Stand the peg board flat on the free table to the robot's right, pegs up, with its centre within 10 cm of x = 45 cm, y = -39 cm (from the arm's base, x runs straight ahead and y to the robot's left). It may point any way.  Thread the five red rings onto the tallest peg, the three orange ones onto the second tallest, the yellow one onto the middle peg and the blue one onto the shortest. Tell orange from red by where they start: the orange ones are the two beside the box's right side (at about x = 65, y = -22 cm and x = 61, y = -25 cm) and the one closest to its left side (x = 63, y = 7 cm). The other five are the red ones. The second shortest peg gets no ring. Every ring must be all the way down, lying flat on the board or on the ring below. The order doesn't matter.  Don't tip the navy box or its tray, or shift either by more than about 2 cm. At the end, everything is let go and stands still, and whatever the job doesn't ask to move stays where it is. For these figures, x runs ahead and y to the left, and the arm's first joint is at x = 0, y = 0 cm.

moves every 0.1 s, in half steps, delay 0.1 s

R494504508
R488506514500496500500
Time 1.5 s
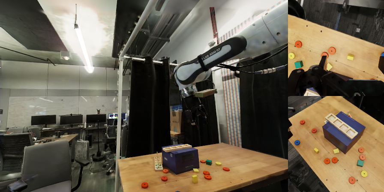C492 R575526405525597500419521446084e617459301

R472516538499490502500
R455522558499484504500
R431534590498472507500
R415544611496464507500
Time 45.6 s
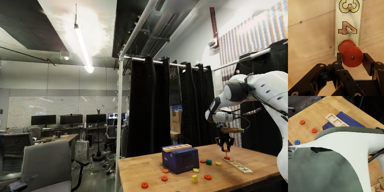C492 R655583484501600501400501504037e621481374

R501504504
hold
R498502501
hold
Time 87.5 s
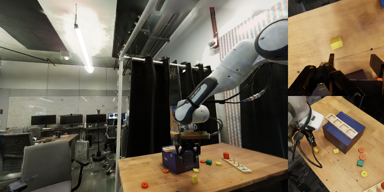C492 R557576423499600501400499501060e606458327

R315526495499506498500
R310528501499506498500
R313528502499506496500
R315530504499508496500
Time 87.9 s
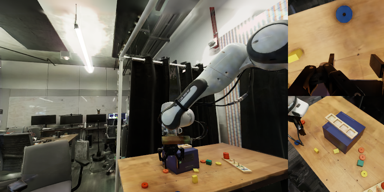C492 R532579416499600501400499501060e600460333

R335538512499508496500
R352548522499508496500
R390558535497508497500
R415562544497508497500
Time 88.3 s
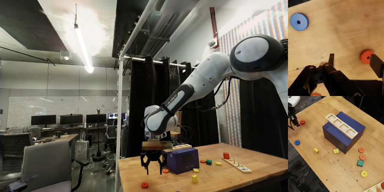C492 R507585413499600502400499501060e590465344

R443554546499508496500
R458544546501508498500
R470528538501508498500
R478514532501508498500
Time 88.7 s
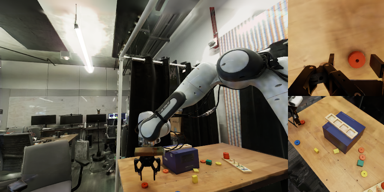C492 R502591415499600500400499502060e586469351

R483506528503506497500
R487504525503506497500
R489504524503506497500
R490506524503506495500
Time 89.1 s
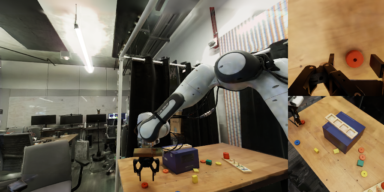C492 R501592416499600500400499502060e584471352

R492506521501506496500
R496506514
R500504506
hold
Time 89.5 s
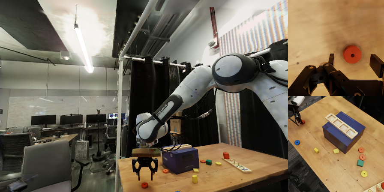C492 R499592419500600501400500504060e583472354

R504498499
R503496497
R503496497
R503496497
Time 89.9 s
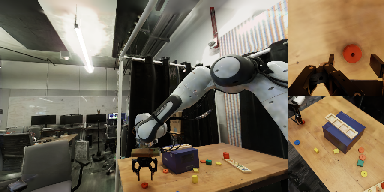C492 R499593419501600500400501505060e582473355

R503498497
R503498497
R503498497
R503498497
R503498497
R500506500
R498514501
R495524504
R492534507
R488540508
R485542511
R481538514
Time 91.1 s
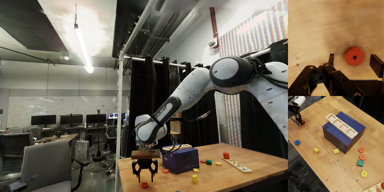C492 R500595419502600500400502504060e582473355

R479534515
R481528514
R481522514
R483516513
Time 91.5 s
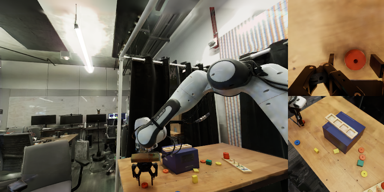C492 R499599419503600500400503504060e580475357

R483512513
R485510511
R486508510
R488508508503500503460
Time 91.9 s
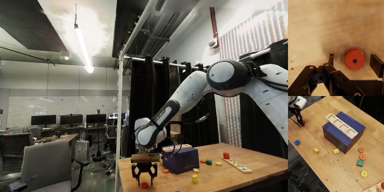C492 R499599420502600500400502504060e580475357

R492508507501500504460
R495504504501500502460
R497504503501500502460
R497502503501500502461
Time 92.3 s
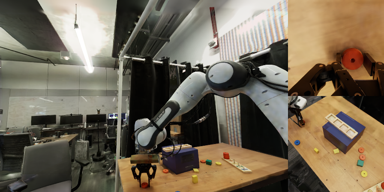C492 R498600420501600501400501504038e580476358

R499504502500500500464
R498504501500500500464
R498504501500500500464
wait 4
R503494497
R506484494
R519454486
R528426477
R566400476
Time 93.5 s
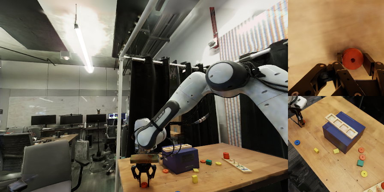C492 R497599421500600501400500504036e580475357

R604382471
R656392478
R693408483
R715430491
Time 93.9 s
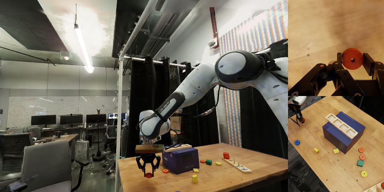C492 R510586423500600503400500506036e588468349

R722446494
R719456492
R711460493
R705460492
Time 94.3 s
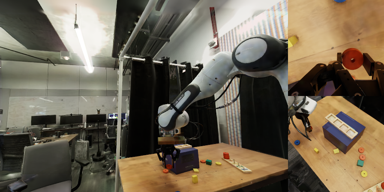C492 R537581428501600502400501507036e598462340

R699460494
R695460495497496503490
R691460497497496503490
R686464506497494503490
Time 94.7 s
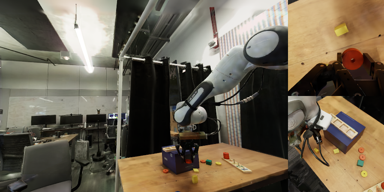C492 R571577434502600502400502507036e607459333

R680468516497494505490
R672476531497494505490
R666482546497494503490
R656488566497494503490
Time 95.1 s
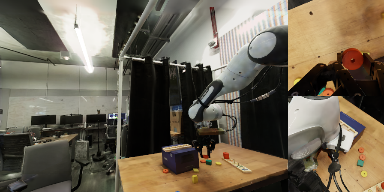C492 R595574439502600503400502507036e611459332

R649494585495494504490
R641504601494494502490
R637510613493494504490
R631514621493494504490
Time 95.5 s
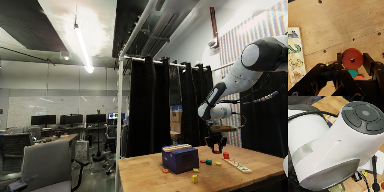C492 R623574454503600504400503507036e614462342

R628516626494494506490
R621514622494494506490
R611512617494494506490
R591512602494494506490
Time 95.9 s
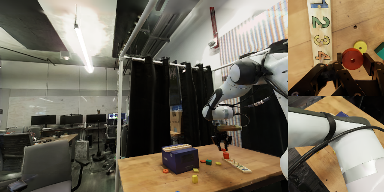C492 R641576469503600503400503507036e616468357

R575512590496494507490
R550518568496494507490
R530522550497494509490
R514520531497494509490
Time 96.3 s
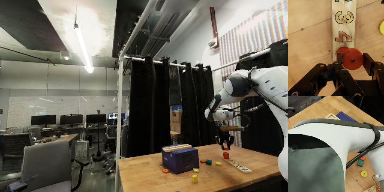C492 R653580481504600502400504507036e619476370

R501516518497494509490
R497504509498494509490
R492494502498496509490
R491488498498496509490
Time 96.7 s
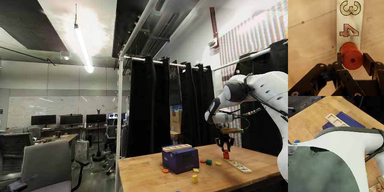C492 R655584485504600501400504507036e620481374

R490486495498496509490
R492486494498496509490
R491488492498496509490
R492490494498496509490
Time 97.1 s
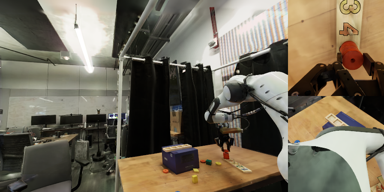C492 R655584485504600501400504506036e620481375

R494492494500498506490
R494494495
R494496495
R494496495
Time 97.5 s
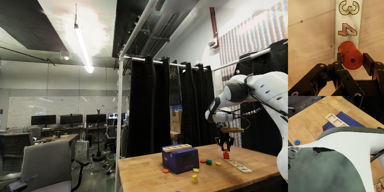C492 R655583485501600501400501505036e621481375

R496496495
R498496494
R498496494
R500498494
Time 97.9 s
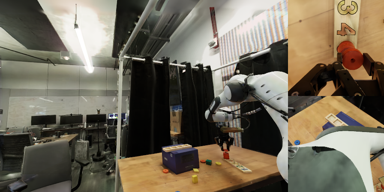C492 R654582485500600501400500505036e621481374

R500500494
R500502494
R499504496
hold
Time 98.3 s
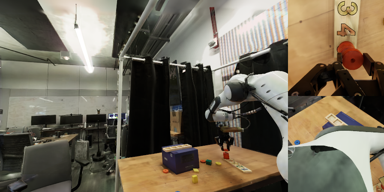C492 R654582484500600501400500505036e621480374

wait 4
R504502505
R506504506
R507506508
R507508508
R507508508
R507508510
R507510510
R505510511
R505510511
R505512511
R505512511
R505512511
